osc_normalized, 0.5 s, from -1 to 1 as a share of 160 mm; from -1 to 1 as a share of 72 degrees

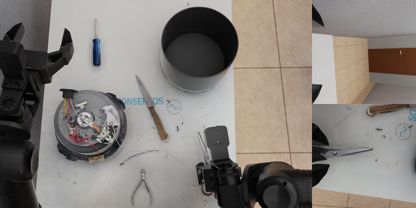R 280 -158 57, 27 4 -96, 17 -99 1, 33. L 584 233 282, 95 -12 -28, -13 -99 -3, 94. Camera 211 -11 1018, 24 0 -97, -1 -100 0

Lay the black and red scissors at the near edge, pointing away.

[-0.069, -0.241, -0.200, 0.005, -0.002, -0.202, 1.00, 0.000, 0.000, 0.000, 0.000, 0.000, 0.000, -1.00]
